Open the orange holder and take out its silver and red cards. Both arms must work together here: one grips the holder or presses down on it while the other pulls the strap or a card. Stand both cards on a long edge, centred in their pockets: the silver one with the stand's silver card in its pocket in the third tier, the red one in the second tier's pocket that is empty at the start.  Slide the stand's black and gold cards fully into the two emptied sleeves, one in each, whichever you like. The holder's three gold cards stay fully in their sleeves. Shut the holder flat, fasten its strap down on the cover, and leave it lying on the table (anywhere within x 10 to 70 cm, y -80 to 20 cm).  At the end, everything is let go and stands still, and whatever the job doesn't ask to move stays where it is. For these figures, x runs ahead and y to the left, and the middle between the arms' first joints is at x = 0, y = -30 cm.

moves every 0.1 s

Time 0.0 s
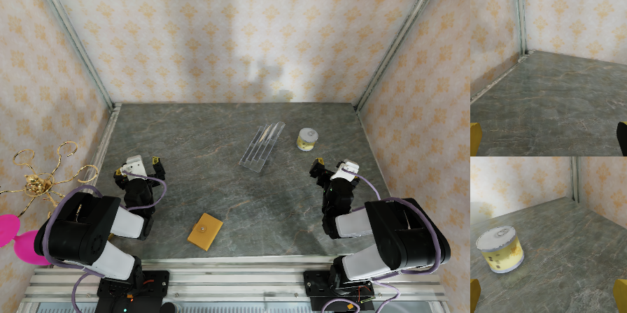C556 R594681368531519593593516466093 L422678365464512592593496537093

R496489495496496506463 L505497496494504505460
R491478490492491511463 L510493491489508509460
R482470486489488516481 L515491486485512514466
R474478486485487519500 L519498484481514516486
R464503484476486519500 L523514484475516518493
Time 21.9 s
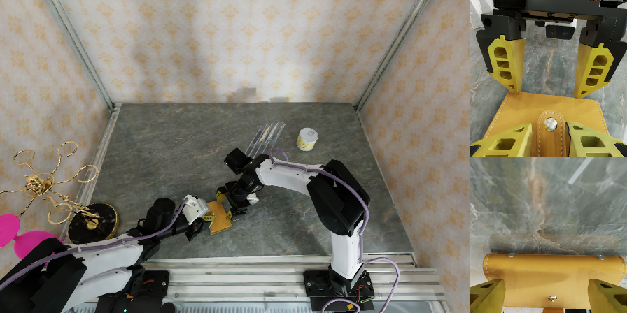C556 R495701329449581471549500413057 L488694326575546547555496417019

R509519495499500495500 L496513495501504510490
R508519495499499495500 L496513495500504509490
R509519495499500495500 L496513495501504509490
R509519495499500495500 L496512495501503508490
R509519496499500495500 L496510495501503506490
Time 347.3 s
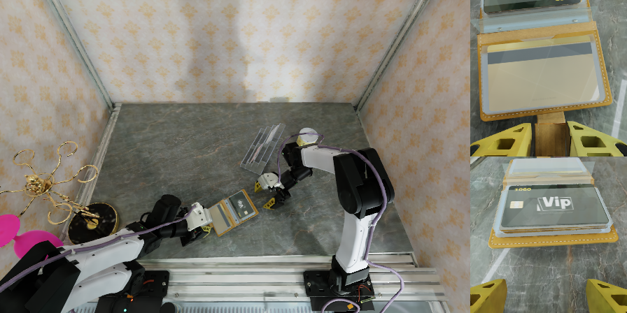C556 R525700342427560467457498590054 L485703319569565532540503408020

R478519498498497498500
R480515495497499498500
R483514493496501498500
R483514491496501498500
R487509491495502498500
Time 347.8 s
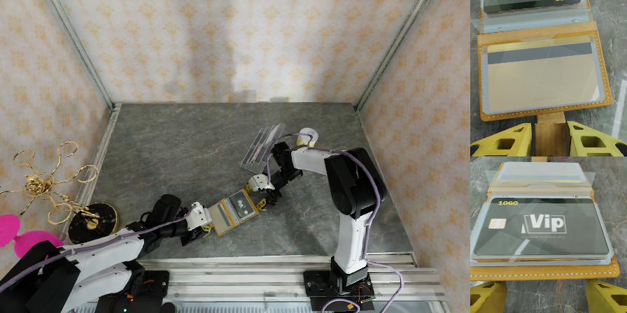C556 R518701342428561466455496589054 L485703320569565532540503408020

R490505490495501498500
R490499489495501499500 L502500500499500503490
R489494488495501500500 L503501501498500505490
R488491488496500500500 L502503503497500508490
R487490487497500499500 L503504503496500510490
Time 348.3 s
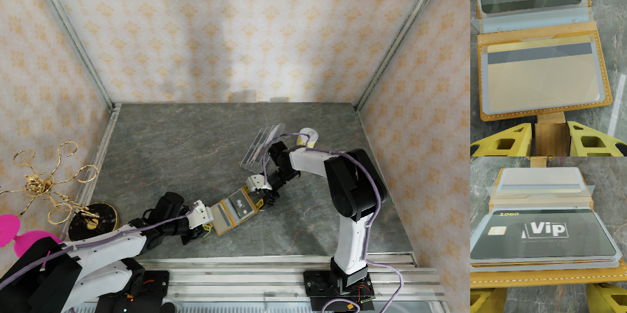C556 R517700341430563466455498590054 L486703321566569530540502408020

R487492488497500499500 L501507500495500511490
R489494489497501498500 L498511496494500512490
R492497492497501498500 L495513493494499511490
R493499492498501498500 L493512492495499509490
R492499493499501497500 L493511492496499507490
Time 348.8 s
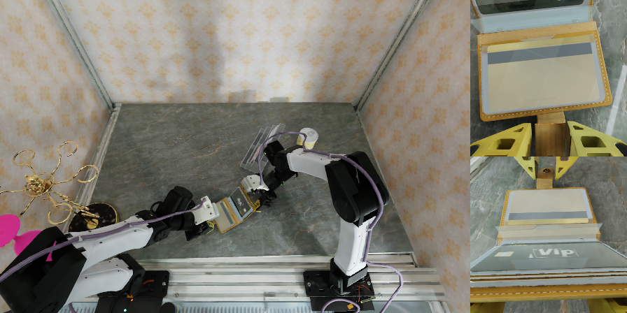C556 R514698338430563466455499589054 L487703322561574528540502408020

R491499493 L493511492496500505490
R492500494 L494509492497500504490
R495502496 L495508493497500504490
R496503497 L496507494498500503490
R497503497 L497506495498500502490
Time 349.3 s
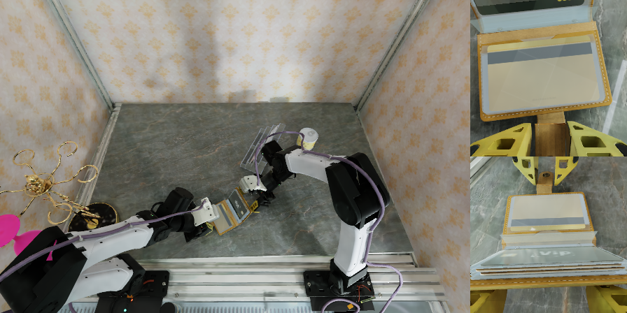C556 R512697337432564466455500589054 L486705321558577527540502408020

R497503497 L498504496
R497503497 L498503497
R497503496 L499503497
R499502497 L499502498
R500501498 L499502498
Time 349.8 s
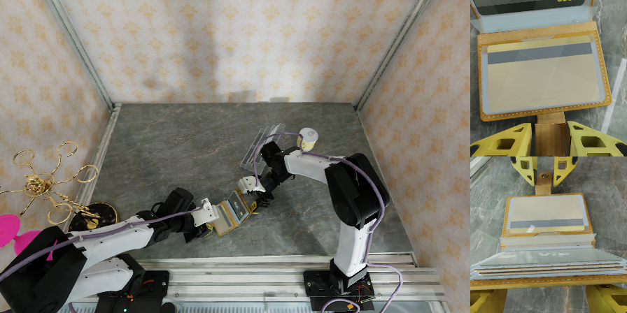C556 R512697337432564466456501590054 L486705321557578526540501408020

L499501499
L499502499
L499502499
L499502499
hold
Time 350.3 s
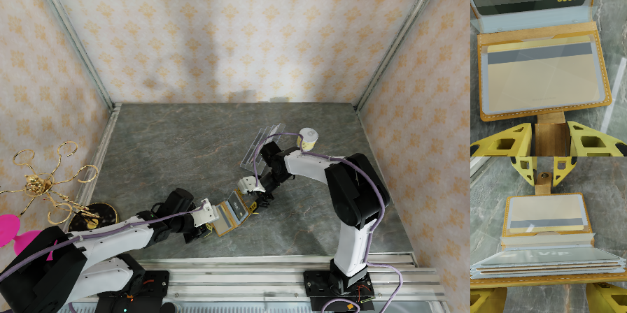C556 R512697337432564466456501590054 L485705320557578526540501408020

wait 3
R498500498
R496499497
R493499496
R492498496
R494499498
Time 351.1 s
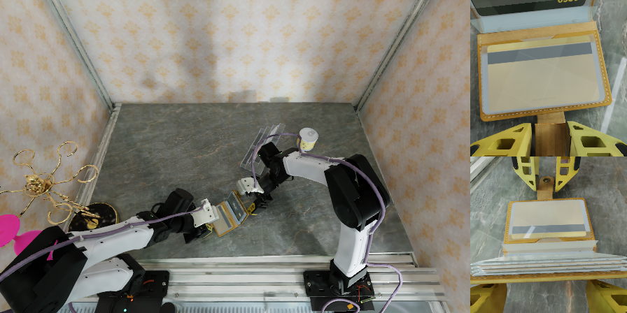C556 R510697335432565465455501589054 L485706320557578526540501408020

R497500500
R498500501
hold
hold
hold
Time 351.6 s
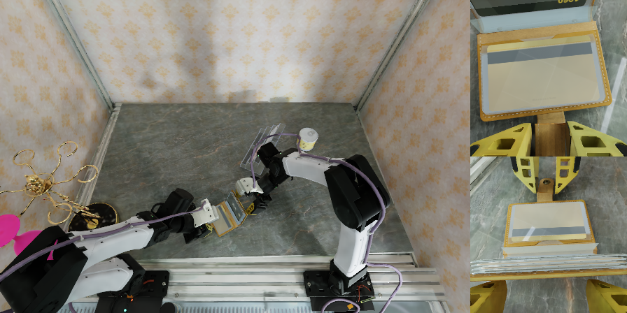C556 R510697335432564466456501590054 L485706320557578526540501408020

hold
hold
hold
hold
hold
R497500498
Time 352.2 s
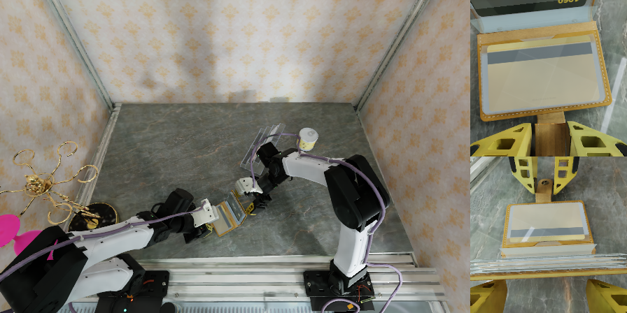C556 R509697335432564466456501590054 L485706320557578526540501408020

R494499497500500499500
R492499496
R493498497501500498500
R494499498
R494499498501501498500
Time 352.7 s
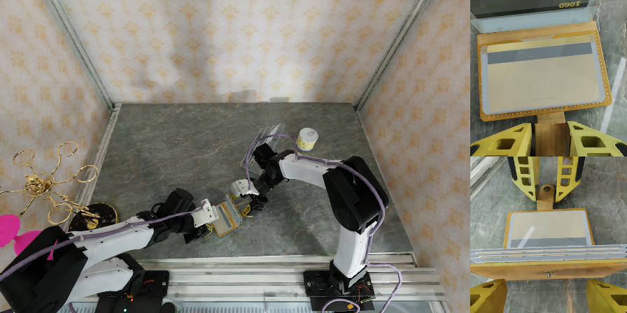C556 R506696333433566466455501589054 L486706320558578526540501408020

R494500498501501498500
R496500499
hold
R500501502
R501501502
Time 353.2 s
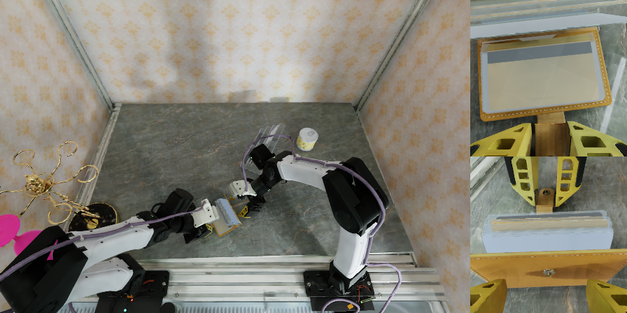C556 R505696332433566466456501590054 L486706320558578526540501408020

R501500502
hold
hold
hold
hold
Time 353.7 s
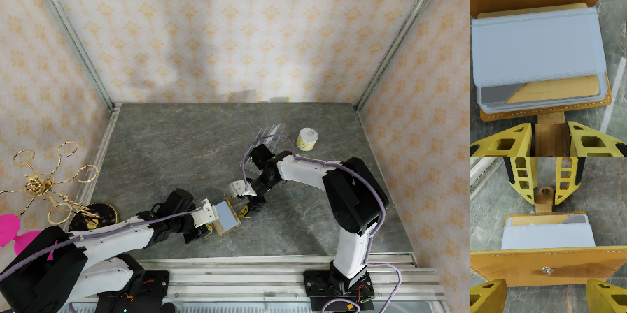C556 R505697333434567466456501590054 L486706320558578526540501408020

hold
R499486500502499496486
R498472499504497493486
R493466497505497490492
R488466494506498489500
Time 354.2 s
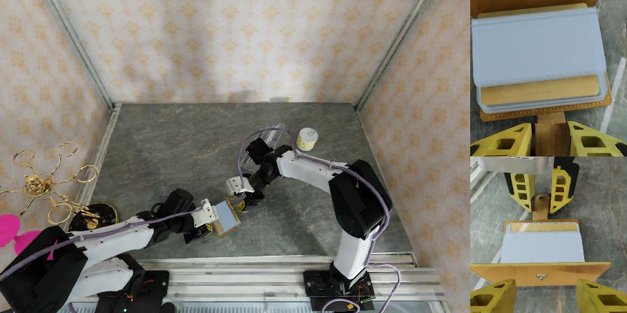C556 R503689333437572470454497589040 L486706320558578526540501408020

R486483487503499489500
R485497485500501489500
R490506490498502492500
R494508497498502495500
R496510502499502497500
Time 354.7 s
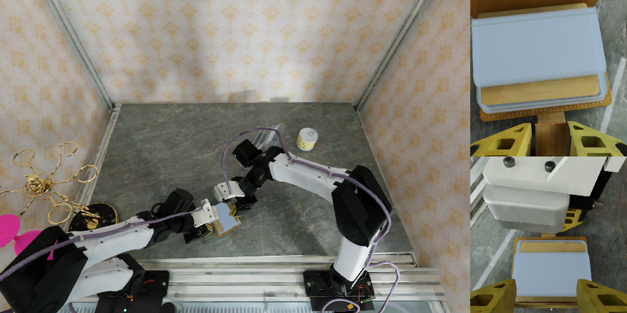C556 R498687328444577470452499588040 L486706320558578526540501408020

R496513503
R503512507
R510512509
R518512511
R524511514
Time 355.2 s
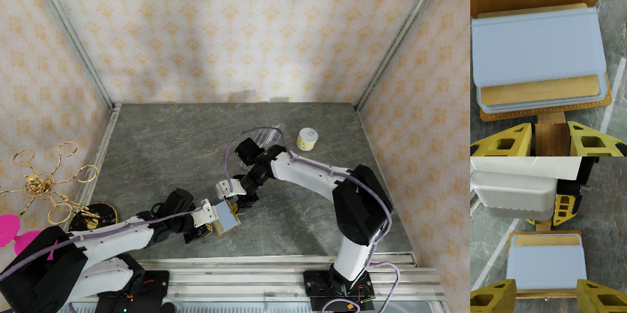C556 R500687331443577472454498589040 L486706320558578526540501408020

R528514513497499501500
R528516510495498503500
R521515502494497503500
R514515498493496505500
R510516495492495507500
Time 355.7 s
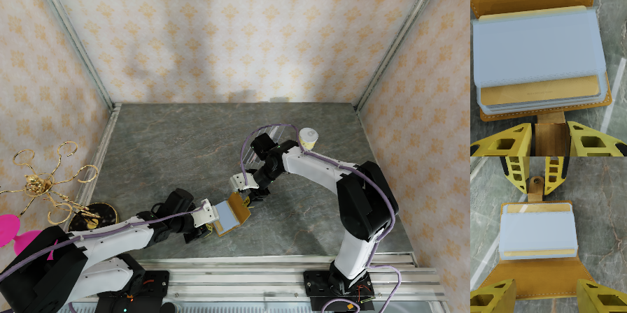C556 R509689337440576474456496590040 L486706320558578526540501408020

R510518495491496507500
R508518496491497506500
R504517495491497507500
R500516494491497508500
R499517494491497508500
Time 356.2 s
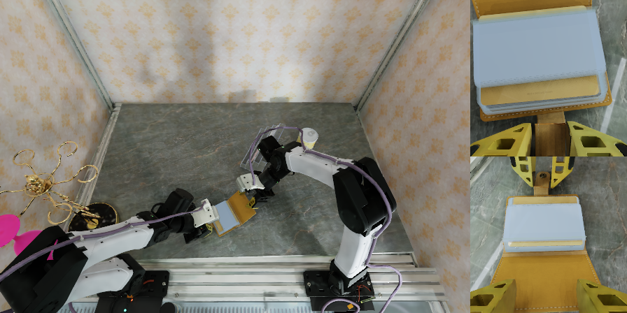C556 R512693337437571469455498589040 L486706320558578526540501408020

R499517495492497509500
R498516496493498509500
R498513497494498507500
R498510497494498506500
R498508497495498505500
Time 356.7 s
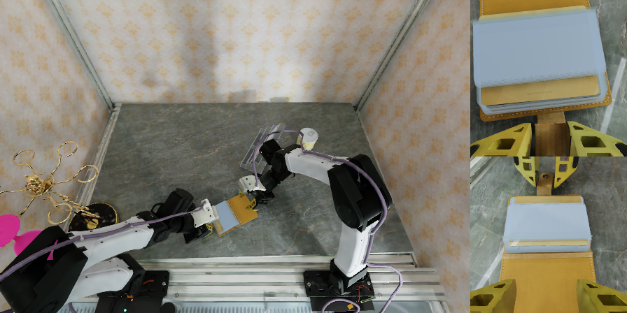C556 R512695337434567466454498589040 L486706320558578526540501408020

R498508498495499504500
R499508498495499503500
R499508498495499503500
R499507498496499502500
R499502499
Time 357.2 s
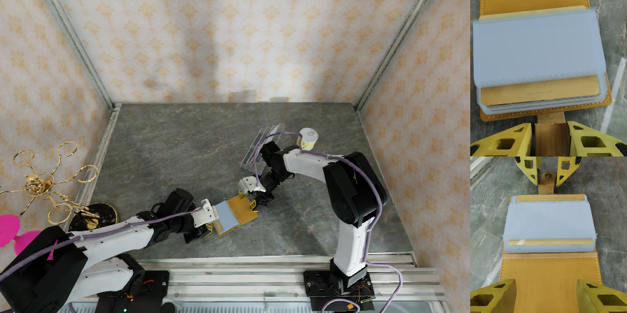C556 R512698336432564463453501588040 L486706320558578526540501408020

hold
hold
hold
hold
hold
R495505499498500502500
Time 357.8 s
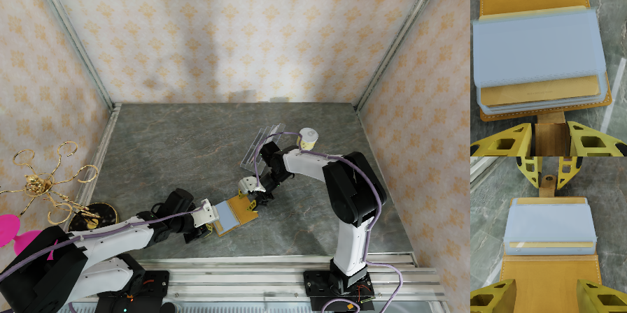C556 R511697336432563463453501588040 L486706320558578526540501408020

R490509497497500504500
R488511497497500506500
R487510497498500507500
R489508496498500506500
R490508493497500504500
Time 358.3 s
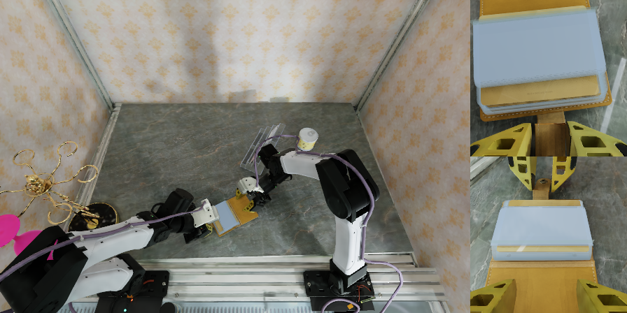C556 R509700337428557462453499588040 L486706320558578526540501408020

R490508491497500504500
R492507490497500503500
R492508490496500503500
R492508490496500502500
R493510489495500501500
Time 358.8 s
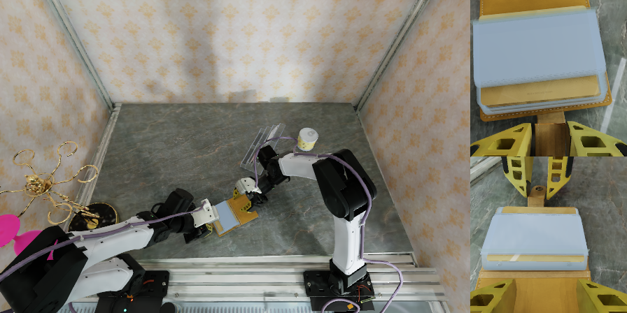C556 R506701337424553462453497588040 L486706320558578526540501408020

R496510488495500500500
R498510488495500499500
R500510487495500498500
R500511487494500498500
R500510487494500497500
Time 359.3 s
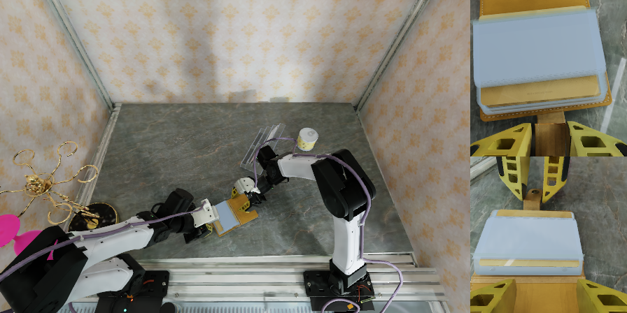C556 R505701337423552463453494588040 L486706320558578526540501408020

R501510486494500497500
R503509487494499497500
R504508488494499497500
R505508489494499496500
R505508489494500496500
R505507490494500496500
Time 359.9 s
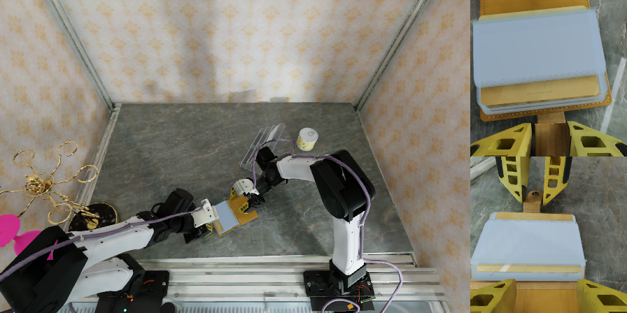C556 R504701337423551463453494588040 L486706320558578526540501408020

R505506492495500497500
R505505493495500497500
R505505493495500497500
R506498494499502491500
R508490496502504485500
R508492497501512487460
R506491505504519494460
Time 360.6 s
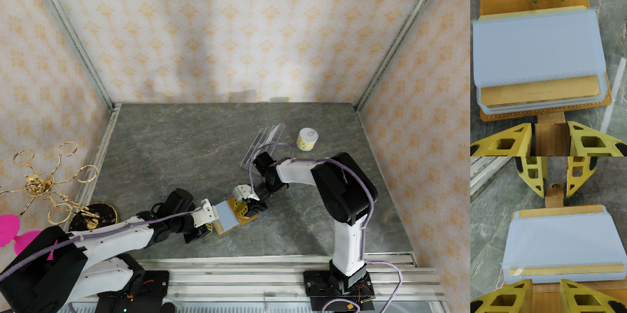C556 R507704328429556458457512589008 L486706320558578526540501408020

R500489518508523502484
R489485537517525507500
R486487543520522507500
R485488544521517507500
R485488544521513506500
